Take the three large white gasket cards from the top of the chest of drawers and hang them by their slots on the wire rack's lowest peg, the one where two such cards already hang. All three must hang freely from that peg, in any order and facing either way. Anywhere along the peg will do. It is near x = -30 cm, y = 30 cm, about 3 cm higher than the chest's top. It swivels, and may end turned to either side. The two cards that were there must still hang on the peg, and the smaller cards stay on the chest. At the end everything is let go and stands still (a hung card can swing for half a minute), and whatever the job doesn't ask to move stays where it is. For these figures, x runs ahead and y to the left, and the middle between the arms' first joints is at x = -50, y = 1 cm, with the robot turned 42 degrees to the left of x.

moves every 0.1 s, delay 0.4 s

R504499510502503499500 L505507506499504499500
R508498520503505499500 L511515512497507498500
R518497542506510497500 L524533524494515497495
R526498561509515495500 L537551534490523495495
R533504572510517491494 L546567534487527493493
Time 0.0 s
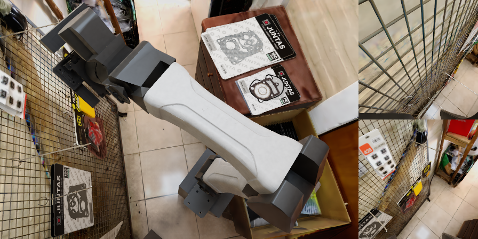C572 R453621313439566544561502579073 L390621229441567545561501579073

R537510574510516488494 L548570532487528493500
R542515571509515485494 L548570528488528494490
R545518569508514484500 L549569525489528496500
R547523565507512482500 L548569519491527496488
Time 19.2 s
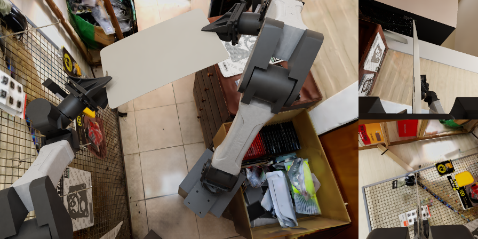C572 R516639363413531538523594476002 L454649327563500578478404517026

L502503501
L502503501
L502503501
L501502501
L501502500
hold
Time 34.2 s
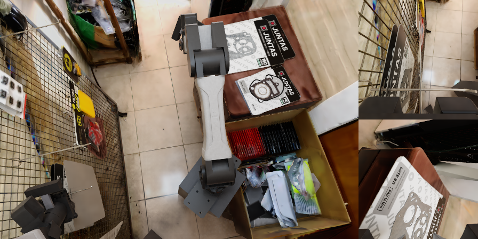C572 R533701411546553571530415544044 L408713244484584551596501528013

R469541465521504486505 L570477499498500495500
R491540459517506488506 L558487499498498495500
R508533460515507490500 L541494495497495495500
R513514471514506494500 L522503490496493495500
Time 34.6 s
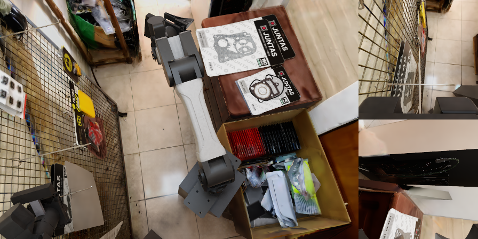C572 R510699416545526586516404521051 L412697243481581555596504527013

R509501481513504496500 L511508487495493496500
R502487494511502499500 L508510487495495497500
R497481502510500501500 L508510489496498497500
R495481505508500501500 L508509490497499497500
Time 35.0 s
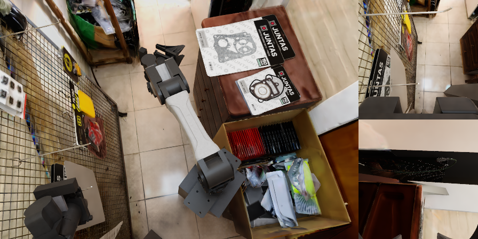C572 R507723399550511586500401513057 L429688247484580558597501524013

R495484505506499501500 L508509491497499497500
R495487504505499501500 L507507493498499498500
R495490503503499500500 L505504497
R496491503 L502503499
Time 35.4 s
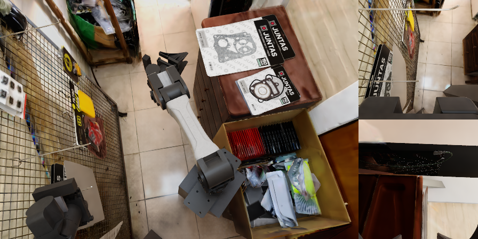C572 R509723397552505585498400507057 L429689245483581556596501528013

R497493503
R498494503
R498495503
R498496503
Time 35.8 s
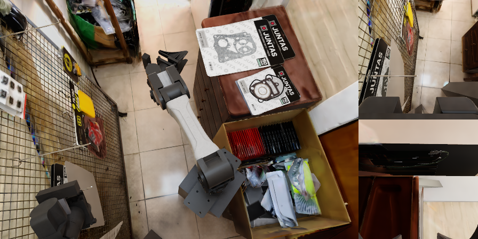C572 R508721397552503585499400504057 L431691243484582554596500528013

R498496503
R498496503
R498496503
R499497502
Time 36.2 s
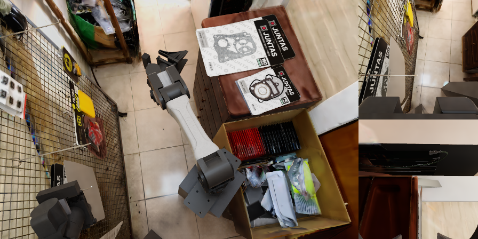C572 R508720397552502585498400504057 L431691243484582554596500529013

R499497502
R499497502
R499497502
R499497502
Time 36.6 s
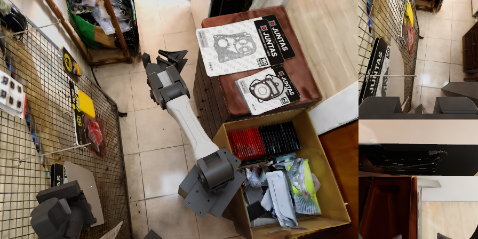C572 R508720398552502585498400503057 L431691243484582555596500529013

R499498502
hold
hold
hold
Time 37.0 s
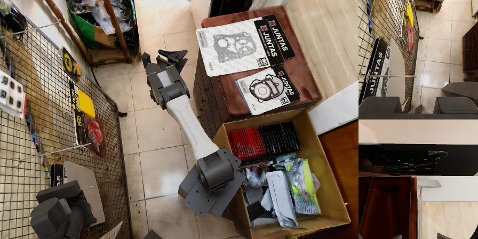C572 R508720398552502585498400503057 L431691244484582555596500529013

hold
hold
hold
hold
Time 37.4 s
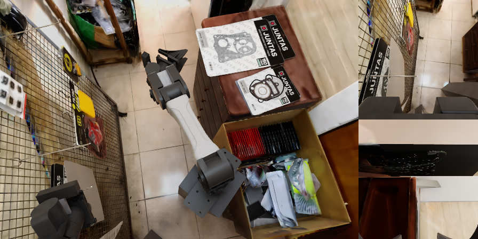C572 R508719398552502585499400503057 L431691243484582555596500529013

hold
hold
R509501501
R519500503
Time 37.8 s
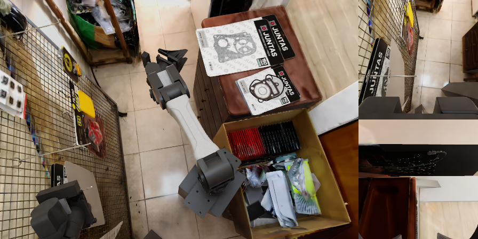C572 R508719398552502585499400503057 L431691243484582555596500529013

R535499505500501500500
R552498508
R557497509
R553495509
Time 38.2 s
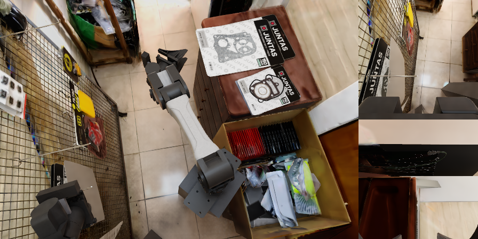C572 R508719398552502585499400503057 L431691243484582555596500529013

R534495507503499501500
R518495505503498501500
R505495503503497501500
R499495502502497501500
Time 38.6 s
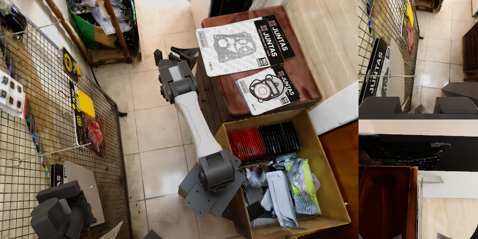C572 R527720401556504583498400506057 L431691243484582555596500529013

R499496500502498501500
R499496499
R499497499
R500498498
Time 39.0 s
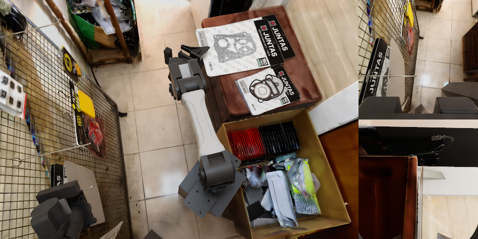C572 R532720402556504583499400505057 L431691243484582555596500529013

R500498498
hold
hold
hold
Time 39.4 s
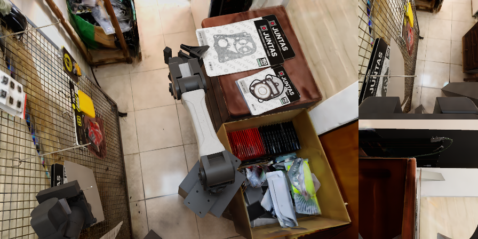C572 R531719402555503584499400505057 L431691243484582555596500529013

hold
hold
hold
hold
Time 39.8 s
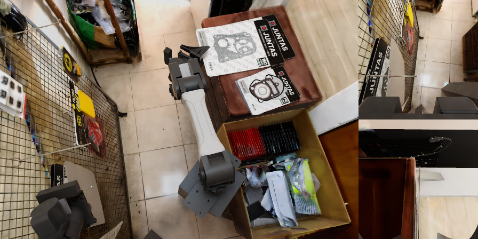C572 R531718402554502584499400503057 L431691243484582555596500529013

hold
hold
hold
R500502500500500500460
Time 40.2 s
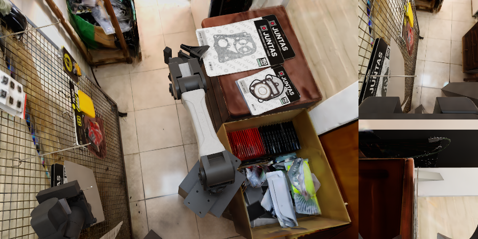C572 R531718402554502584499400503057 L431691243484582555596500529013

R500501500500500500460
R501502500500500500460
R500501500500500500477
hold
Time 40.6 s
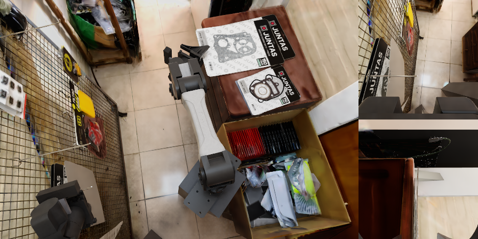C572 R531718402554502584499400503044 L431691243484582555596500529013

hold
hold
hold
hold
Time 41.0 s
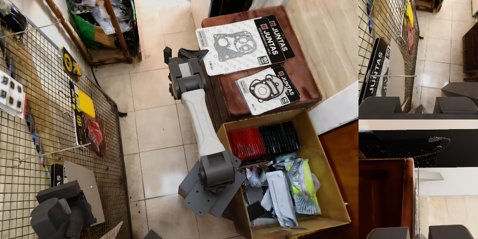C572 R531718402554502584501400502002 L431691243484582555596500529013

hold
R500494500
R500487500
R499471502498501501498
R496454505499502504498
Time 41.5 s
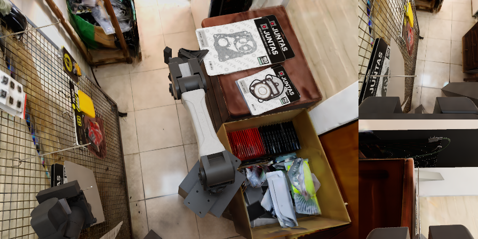C572 R531718402554502584501400502002 L431691243484582555596500529013

R489435512499505513498
R482426516499509520498
R476421511500510526498
R475426503499510528498
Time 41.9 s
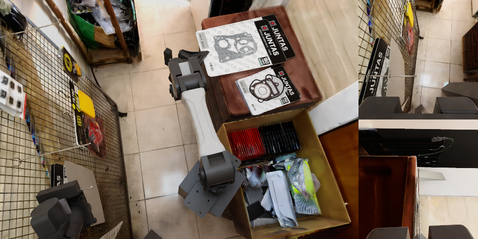C572 R532717400554506584499400507002 L431691243484582555596500529013

R478436491496509529498
R482446483494508529498
R483452475492505530498 L505498509502499495500
R482452473493503532498 L510496518505497491500
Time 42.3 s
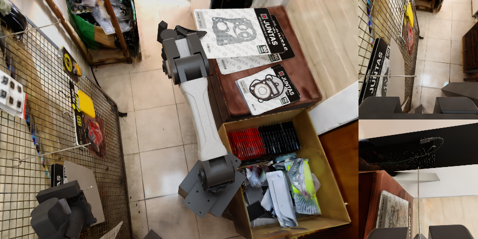C572 R523686408555515582523403503002 L431691243484582555596500529013

R480449470493500536498 L520488539512493481507
R477444468494499540498 L528479560519490472507
R474442465493497544498 L534468575523489465508
R471441461493496548498 L536460582526489461500
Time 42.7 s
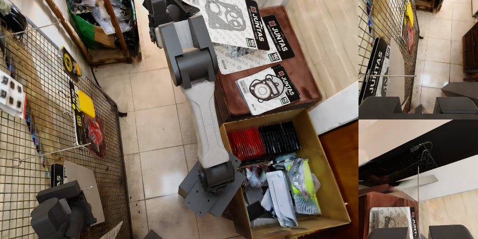C572 R516664407552529580548412501002 L432691243484583554596499529013

R472450455489495550498 L535451581525490458508
R475461450485495550498 L535446579524491456505
R476474447480494550498 L532439574522493454508
R475483445477493549498 L529434570521496452505
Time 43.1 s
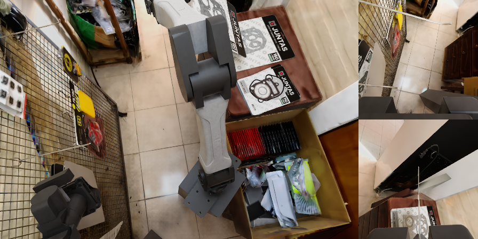C572 R508640399530549581581442505002 L439687260500576565587468538023

R476491445474493549498 L523428564519499451508
R476492445473493549498 L518424558517501451505
R481495449473494550498 L509420550514504451509
R485495453473494550498 L501418543512506450506
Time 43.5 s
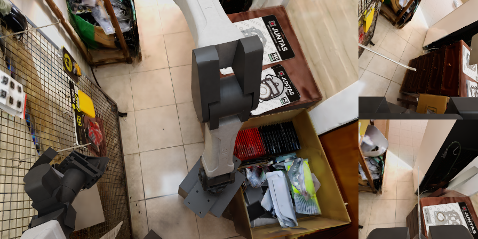C572 R503625389502563578597480513002 L446677279517560578565433537031

R493499459473496550498 L487421532508509451509
R499506462472497550498 L479425523505511453506
R508517465471499551498 L480440512502512462506
R514525469470501551498 L485453504501512471500
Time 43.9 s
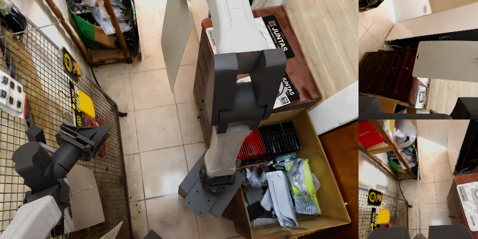C572 R501624376464572559593534515002 L450656299540531586520405525042

R521532473472503551498 L495469498500510482500
R525534475474506550498 L500481497501507490500
R519524479480506542498 L502488497501505495500
R513512486487505534498 L501491499502504498500
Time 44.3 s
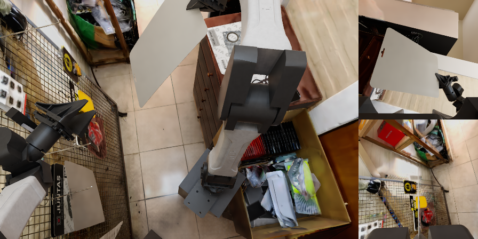C572 R507626368438563548573568505002 L442641306552511585486403521048

R503499494494502523498 L500493499502503499500
R496493497496500517498 L499493500503502500500
R494494498496499512498 L499494500503501501500
R494497497495500510498 L499496500
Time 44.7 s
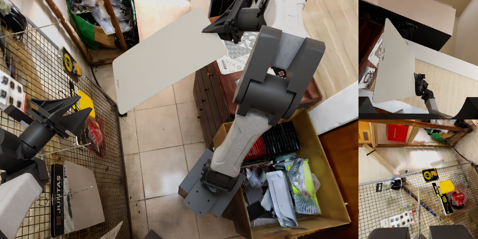C572 R518639361420543542537590479002 L441636306557506582475406524049

R495499498495500509498 L499498500
R496500498494500509498
R496501497494500508498
R497502497495500505498
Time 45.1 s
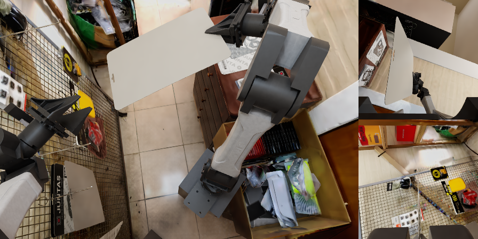C572 R518637360417536542531593481002 L442635306559504581476406523049

R498500497496500503498
R499499498
hold
hold
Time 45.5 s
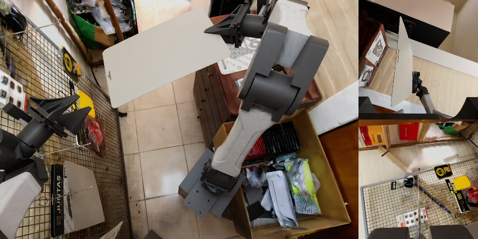C572 R518638361415532542525594479002 L441634306559504581476405522049

hold
hold
hold
hold
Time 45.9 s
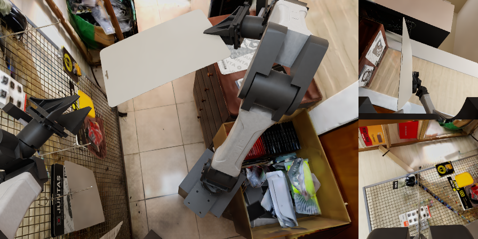C572 R517637360414531541523594476002 L441634306559504581476405522049

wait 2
L502511505
L504522509499501500500
L513533520
L520537528
L530524536
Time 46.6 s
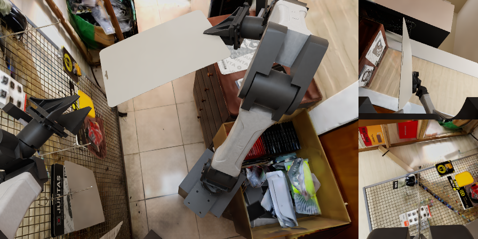C572 R517637360414531540523594475002 L441634306559504581476405522049

L536509540
L532496539504499501500
L526493537503498501500
L516498528
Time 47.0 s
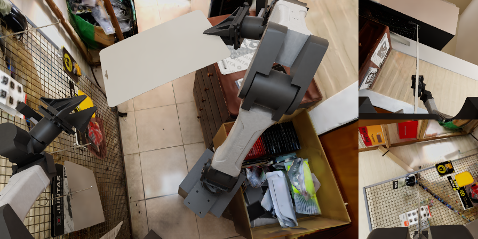C572 R517637360414531540523594475002 L443646311559506580475407525049

L510504520497497498500
L506508511495498497500
L504508506495498497500
L504506504495499498500
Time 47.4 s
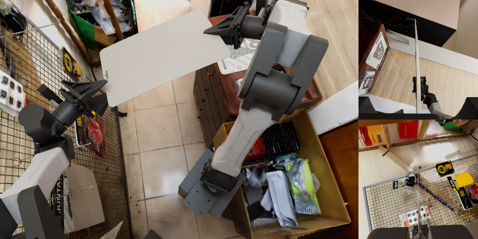C572 R517637360414531541523594476002 L454645323561502579479404520049

L505504503496500498500
L505503502496500498460
L505502502497500498460
L505502502498500499465
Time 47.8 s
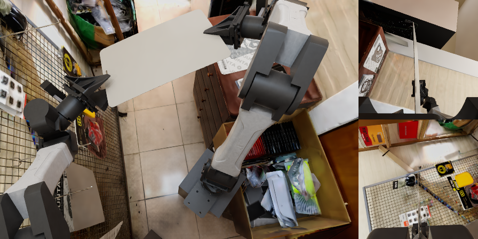C572 R517637360414531541523594476002 L454646326559503580478404520049

L504501501498500499487
L503501501
L503501501
L503500501
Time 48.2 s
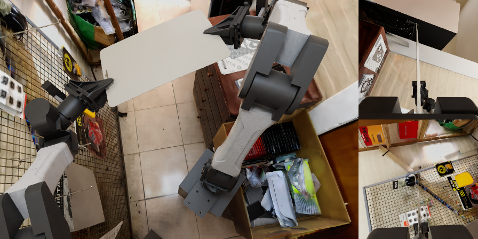C572 R517637360414531541523594476002 L455647327559504580477405521008

L502500501
L502500500
L502499500
L502499500
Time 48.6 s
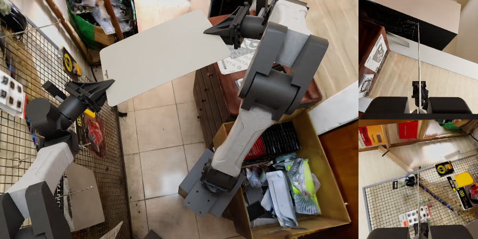C572 R517637360414532541523594476002 L455647327559504581477405522003

L502499500
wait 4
R499499500501500500528
R499499500501500500528
R499499500501500500523
L496497498503500501498
L491496498504500501498
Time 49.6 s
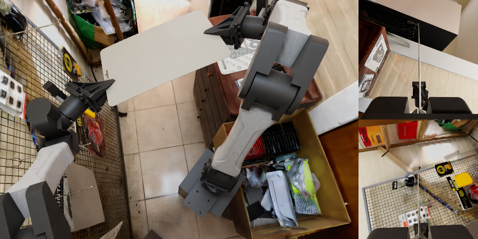C572 R517638360414532541523594475004 L455647327559505581476406523003

L491496498504500501498
L495496498504500502498
R509499502 L495497498503500501498
R518497505 L496498498
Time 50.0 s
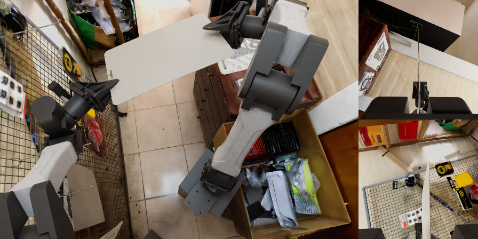C572 R517637360414532541523594476030 L458648327559506580475407526003

R532495510507500496510 L497499499
R544496513514501492510
R532505506523497485506 L507507494500500506498
R513515500530492480500 L514512488501499511498
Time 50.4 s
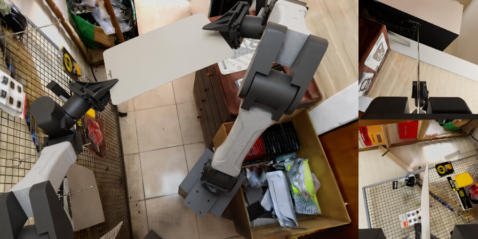C572 R518637360414532540524594476030 L457647327559505580476406523003

R484532494533484476500 L523527474501496524498
R464542493536478473500 L527531464502493535498
R452549491535475473500 L524531458504493545498
R450554492535474474500 L516531457506494550498
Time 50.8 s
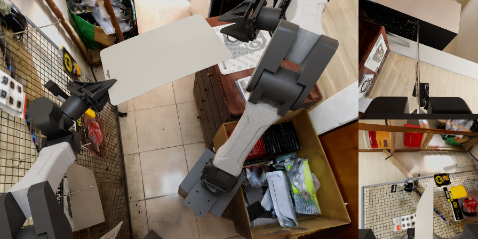C572 R529636364417531547533594495040 L457650326559506581479405522003

R453557488532474477500 L499538456504495552498
R456557486530475479500 L485548454501495551498
R458554481528475481500 L475554452497497548498
R459552477526475482500 L470553450495499545498
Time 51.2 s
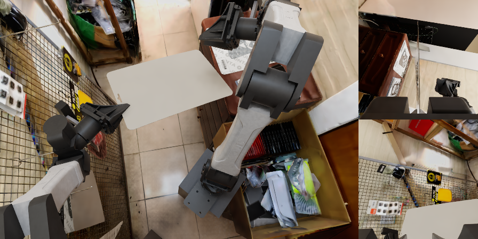C572 R514648359413534536544585527040 L464663312552524582506403525003

R461550471526475484500 L466549449494502541498
R463549468525474485500 L464544449493504537498
R467548463525473486500 L459540449493506532498
R469547461525473487500 L459539448492507528498
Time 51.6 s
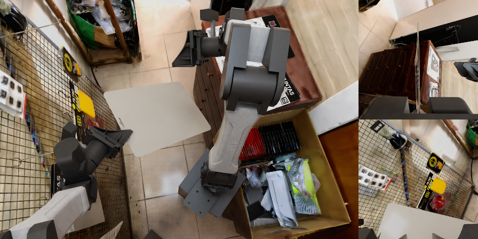C572 R492668347410541515541568561040 L462681294532548582552419526003

R474546456525472489500 L463539445492509521498
R478545453525471490500 L468541443491511516498
R484543451527469491500 L475545440492512507498
R488543450528467492500 L483546438493513499498
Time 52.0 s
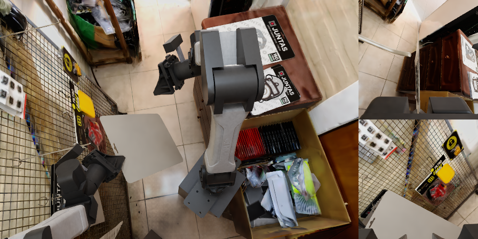C572 R477683330413549494524553581040 L451696277520562576575441529003

R495540450530466493500 L495535449496512494498
R500537452531465494500 L503521464500511492498
R504529469528472496500 L509506483503509494498
R503520486524479498500 L512500492503508496498
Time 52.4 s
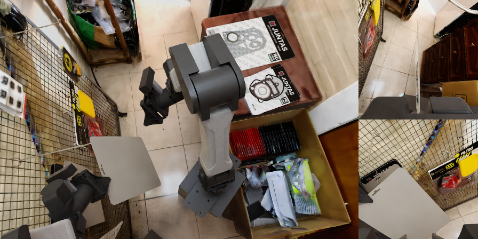C572 R470696306422557474496537593040 L439710259517571568582451531003

R500511508519489500500 L511498496502506497498
R499506516515495501500 L510498496501504498498
R500504515510498500500 L509499496500503498498
R502504511507499499500 L509500496500503498498
